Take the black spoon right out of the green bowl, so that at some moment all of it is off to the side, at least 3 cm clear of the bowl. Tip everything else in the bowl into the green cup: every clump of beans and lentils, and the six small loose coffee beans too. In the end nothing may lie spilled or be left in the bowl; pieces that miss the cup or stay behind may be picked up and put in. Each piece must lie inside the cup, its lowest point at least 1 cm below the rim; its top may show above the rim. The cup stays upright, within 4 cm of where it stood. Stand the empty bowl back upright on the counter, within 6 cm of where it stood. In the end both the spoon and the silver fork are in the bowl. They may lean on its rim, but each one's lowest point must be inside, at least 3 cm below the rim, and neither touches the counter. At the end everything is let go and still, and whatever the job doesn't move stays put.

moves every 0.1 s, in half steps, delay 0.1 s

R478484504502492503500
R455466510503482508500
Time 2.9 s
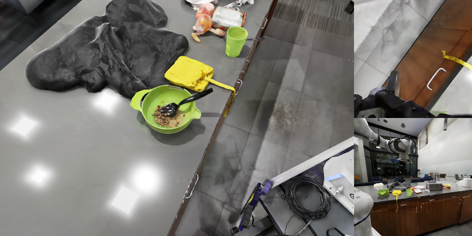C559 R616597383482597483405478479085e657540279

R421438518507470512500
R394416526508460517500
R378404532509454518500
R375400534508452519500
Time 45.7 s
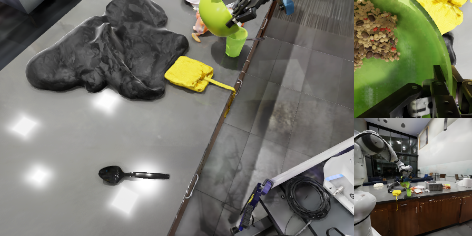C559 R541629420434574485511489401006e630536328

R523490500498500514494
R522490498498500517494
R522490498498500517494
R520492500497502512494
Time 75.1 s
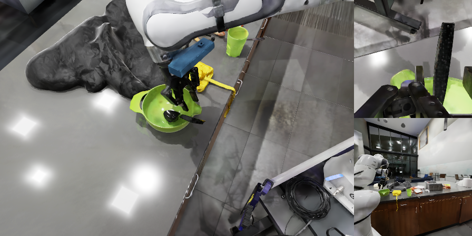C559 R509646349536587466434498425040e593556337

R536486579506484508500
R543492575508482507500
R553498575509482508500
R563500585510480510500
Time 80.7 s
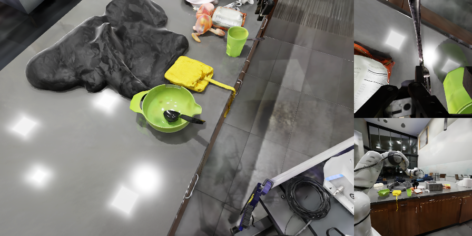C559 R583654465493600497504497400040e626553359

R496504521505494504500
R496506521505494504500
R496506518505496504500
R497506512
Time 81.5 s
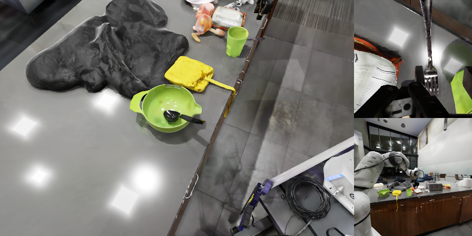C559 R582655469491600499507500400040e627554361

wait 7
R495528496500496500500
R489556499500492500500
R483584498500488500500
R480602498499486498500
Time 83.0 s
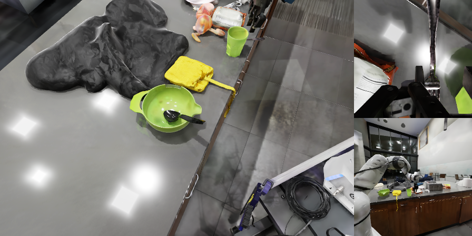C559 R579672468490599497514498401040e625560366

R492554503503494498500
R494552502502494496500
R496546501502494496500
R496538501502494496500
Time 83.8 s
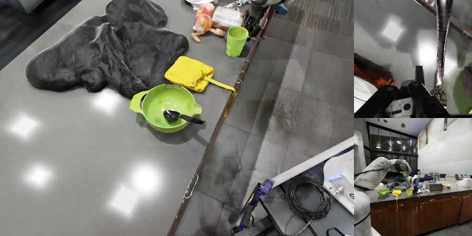C559 R577683468489599497516499401040e624565370

R500526500501496494500
R501522502501496494500
R500516503504496495500
R501510504504496495500
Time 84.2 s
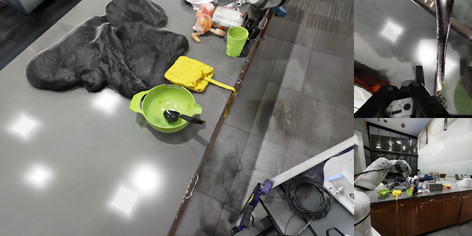C559 R577686468489599497516498401040e623566371

R501508504504496495500
R501506502504496495500
R501506502504496495500
R501506502502496496500
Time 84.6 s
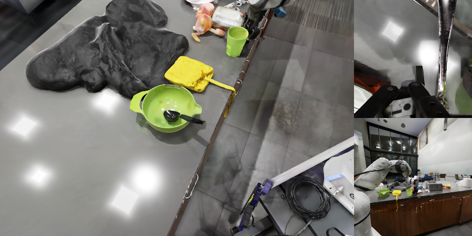C559 R577686468489599497516499401040e623566371

R503506500
R504504502
R505502504
R504502502
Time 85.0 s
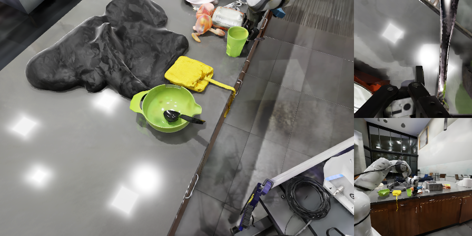C559 R576687468490600498518499402040e623566371

hold
hold
hold
R503500500499502498460
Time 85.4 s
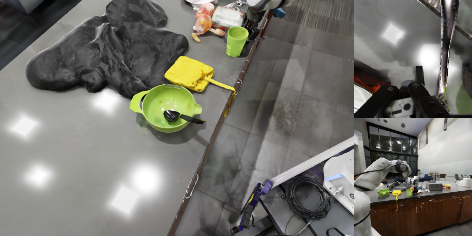C559 R577687468491600498518500402040e623566371

R502500499499502498460
R502502499499502498462
R499504496499502498471
R499504496499502498480
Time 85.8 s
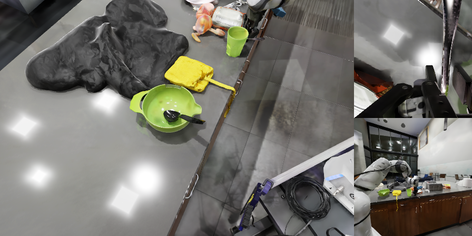C559 R577686469491600498518500402016e623566371

R501506494499502498489
R501506494499502498492
R501506494499502498492
R501504494499502498492
R501504494
R501504494
R501504494
R501504494
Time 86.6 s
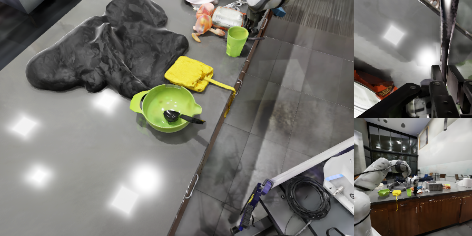C559 R577686469491600499518500402009e623566371

R501478494
R501450494
R501406494
R501362494
R499328493
R501358489
R502358486
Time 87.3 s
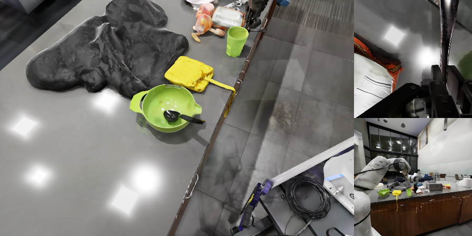C559 R576672470492600499517500402009e623562368

R491364469497498500492
R479358456499496498492
R461376437499494496492
R449398421499492496492
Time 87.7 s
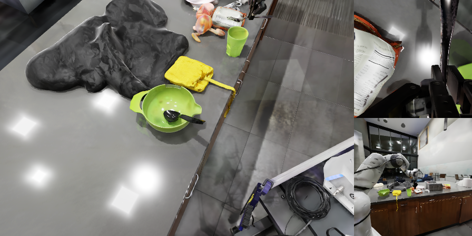C559 R575655468493600499518501402009e624556362

R446422410501492494492
R448450404499490493492
R452466398501490492492
R453474397501490492492
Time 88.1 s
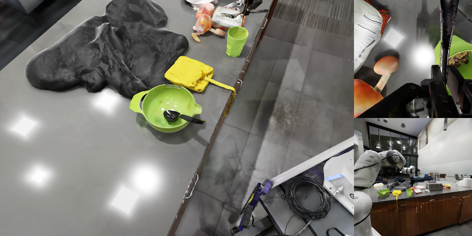C559 R566646459495600500523501403009e622551355

R470476419501494494492
R470474422502494493492
R470474422504494495492
R460474412505492494492
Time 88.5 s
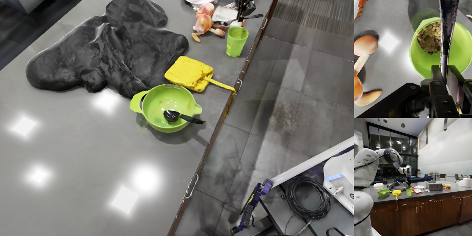C559 R558645448499600500527500404009e621548350

R469476428505494496492
R465476426506492495492
R465476426506492495492
R456476417506490495492
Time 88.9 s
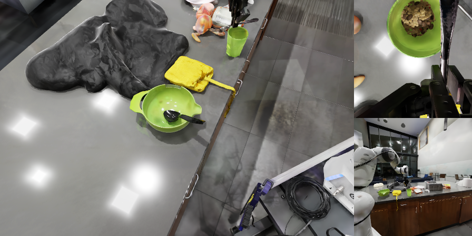C559 R552645439503600501531500405009e619546346

R469478433505494496492
R466476430505494496492
R466476427506492495492
R459476418505490494492
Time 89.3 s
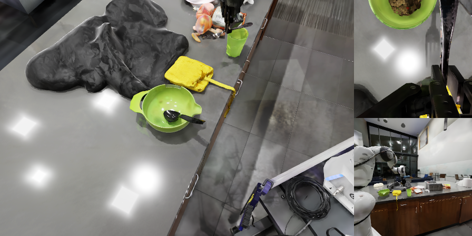C559 R545644430505600502535500406009e618544342

R470478432505494496492
R469476428504494495492
R471476426505492494492
R465476419504492492492
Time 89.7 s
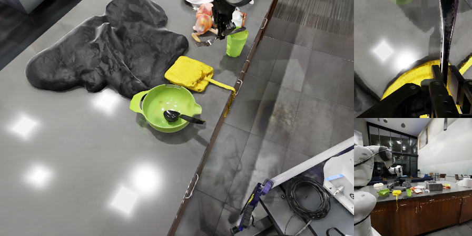C559 R537644421507600505539501408009e617543339

R476476430504494492492
R475476428504494492492
R472474425504492492492
R466474417503492490492
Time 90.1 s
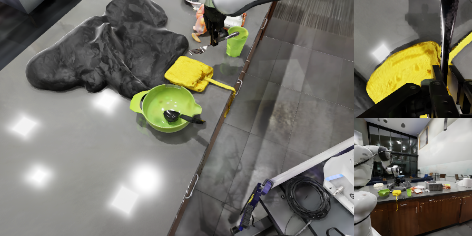C559 R530643412510599507543502410009e615543337

R477474434502494493492
R473474432502494493492
R470472432504492492492
R461472424503492490492
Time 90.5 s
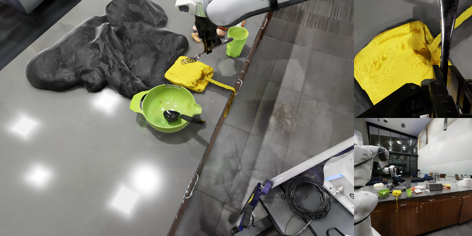C559 R524643403512599508546502411009e613543335

R469472438504494492492
R464474437502494493492
R461476437504492492492
R453478430503492490492
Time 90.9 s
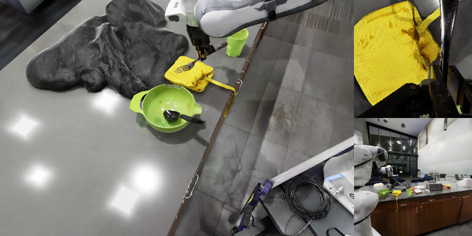C559 R518642393515598511550502414009e611543332

R462480444501494492492
R457482442501494492492
R453482440501494492492
R447482432501492492492
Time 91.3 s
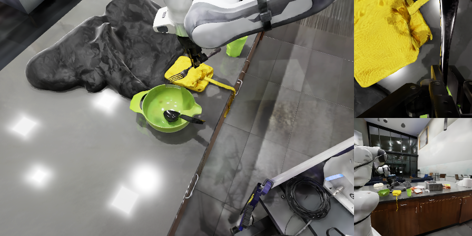C559 R512641384518597513554501416009e608544331

R457484445502494493492
R458500446504494489492
R461516447505494486492
R457526442506494485492
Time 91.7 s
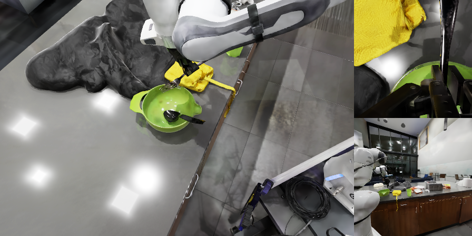C559 R506642375521596516557501418009e603547331

R466548456508496481492
R478564472510498480492
R489574489510500480492
R493552498507500487492
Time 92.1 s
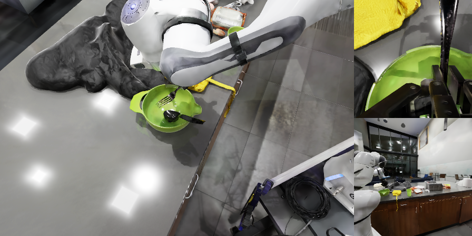C559 R502651369529593522560500420009e595552332

R498544504506502488492
R501532504507502489492
R501526504507502489492
R501522502505502491492
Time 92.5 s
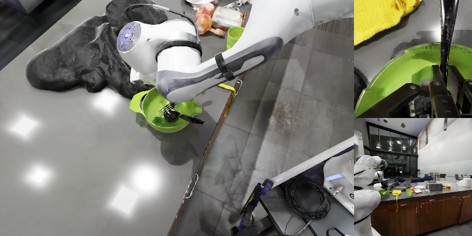C559 R502662369534591525560500420009e589558333

R499516498505502494492
R499510498504502495492
R499504498
R497500500
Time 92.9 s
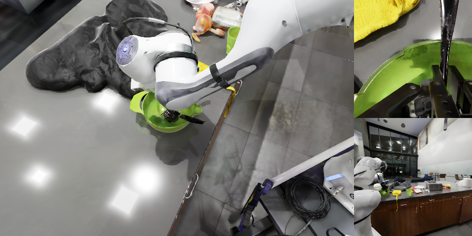C559 R502667369537589527560500420009e586561334

R497500500
R497500500
R496502501
R494498499
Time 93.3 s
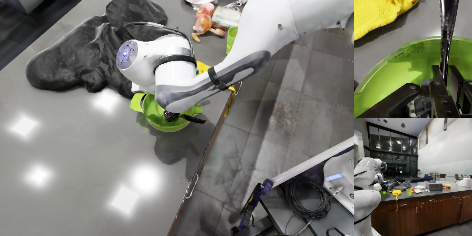C559 R503670369538588527559499420009e586562334

R494494499
R492490499
R492488499
R492488499
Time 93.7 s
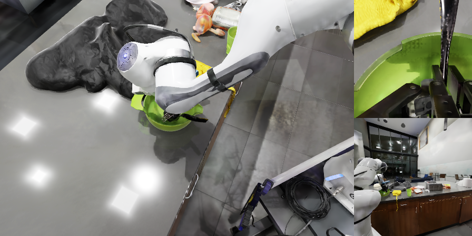C559 R503671369538588527559499419009e585562334

R492488499
R494488499
R497492500
R502494499
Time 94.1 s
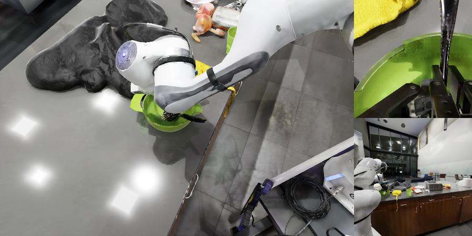C559 R502670369537589527559500419009e585562334

R504496499
R504498499
R504498499
R504498499
R504498499
R504498499
R504498499
R504498499
R503498498
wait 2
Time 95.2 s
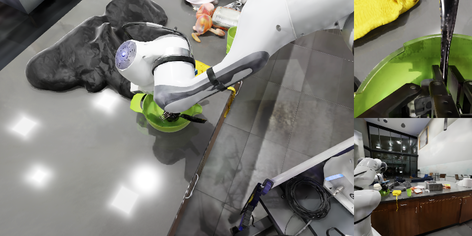C559 R502670369538588527559500419009e585562334

R502498499500500500522
R502498499500500500522
R502498499500500500521
R502498499500500500513
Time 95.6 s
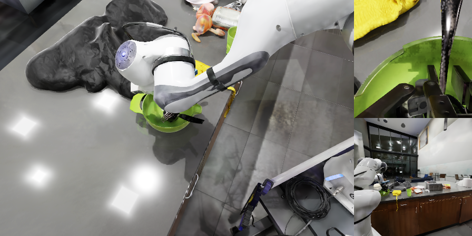C559 R502669369538588527559500419022e585562334

hold
hold
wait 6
R490474490
R478448482
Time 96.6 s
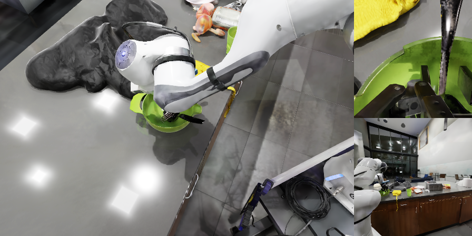C559 R502669369538588528559500419031e585562334

R466406473
R456376466
R480360480502504499515
R506356498502506496515
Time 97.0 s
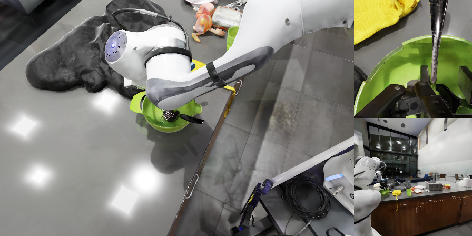C559 R499656366539588529558501419032e586560331

R545374526505510494530
R576392545507512492521
R590412554508512494529
R598426558508512494520
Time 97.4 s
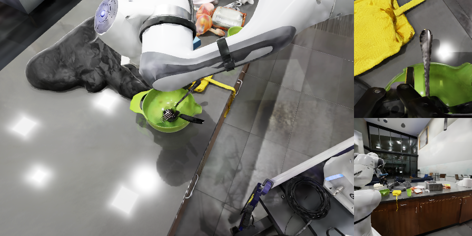C559 R505636369543585532553504416061e591554328

R588442548506508495520
R575454538504506495511
R549476520500502497508
R526492510
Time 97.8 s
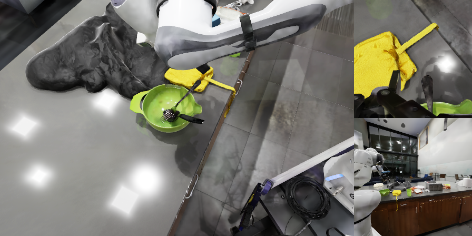C559 R517626376547582533548507413084e598548327

R511502504
R504508502
R501508504
R501506504
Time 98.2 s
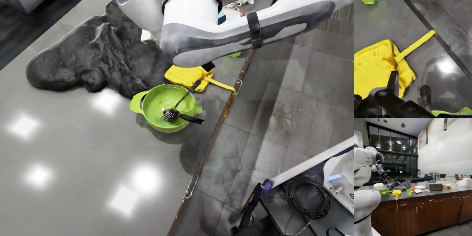C559 R519625376548581533548507412085e600547326

R498504504
R496502505
R495502504
R493502501
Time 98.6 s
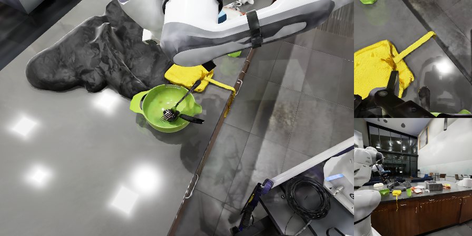C559 R520625377548581532548506413085e600547326

R492502499
R493502498
R496500498
hold
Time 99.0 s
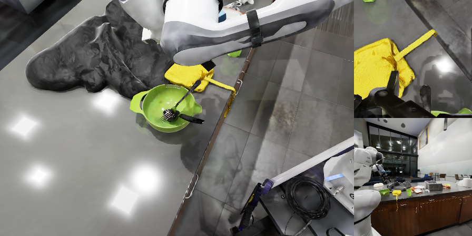C559 R519625377548582532549506413085e600547326

hold
hold
hold
hold
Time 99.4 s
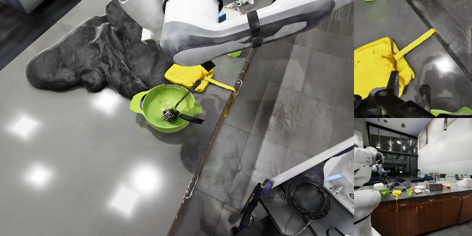C559 R519625377547582532549506413085e600547326

hold
hold
hold
hold
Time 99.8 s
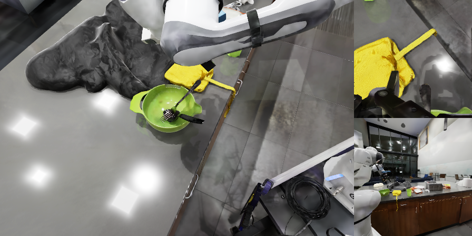C559 R519625377547582532549506413085e600547326

hold
hold
hold
hold
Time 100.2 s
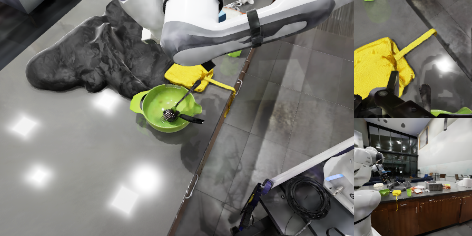C559 R519625377547582532549506413085e600547326

done
